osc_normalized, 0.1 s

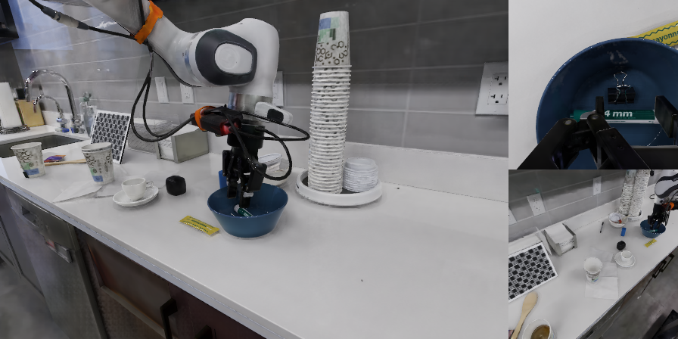R 559 -193 71, -20 8 -98, 36 93 0, 52. Camera 140 -564 334, 75 57 -34, 59 -80 -5

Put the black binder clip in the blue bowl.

[0.000, 0.000, 0.115, -0.002, -0.004, 0.001, -0.99]
